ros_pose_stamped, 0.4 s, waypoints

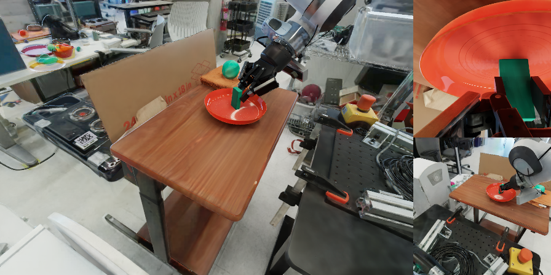R 578 7 69, 35 58 -73, -87 50 -1, 29. Camera 381 510 347, 39 -66 -64, -83 -56 6
pose: {position: {x: 0.5783, y: 0.0071, z: 0.0693}, orientation: {x: -0.468, y: 0.805, z: 0.178, w: 0.318}}
gripper: {position: 0.0287}

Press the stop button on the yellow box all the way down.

pose: {position: {x: 0.5761, y: 0.0042, z: 0.0719}, orientation: {x: -0.469, y: 0.806, z: 0.178, w: 0.314}}
gripper: {position: 0.0585}
